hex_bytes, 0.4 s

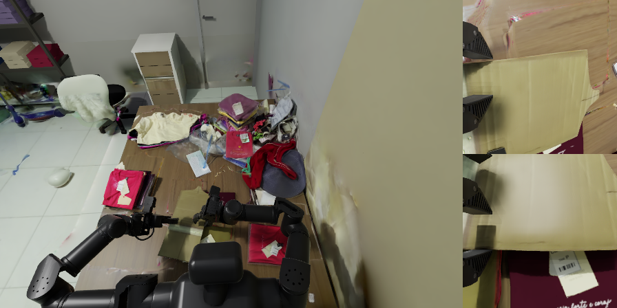R -192 1119 456, -39 92 7, 90 40 -17, 47. L -344 1113 472, 35 85 38, 92 -26 -28, 48. Camera 1187, -2 77 64, 100 3 0

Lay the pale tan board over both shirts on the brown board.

858A8A70E7137D077796D7DDAB28F383A83576F965
